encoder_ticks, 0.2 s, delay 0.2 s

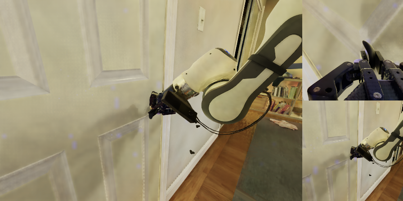R joints -1 47 2 -100 -17 195 71, 811 64 93, 72 11 -69, 51 58 63, 18. Camera 470 448 314, 64 -70 -31, -74 -67 0
2041,2588,2070,905,1852,4268,2850,18

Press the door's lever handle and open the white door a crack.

2149,2490,2000,732,2018,4325,2925,0
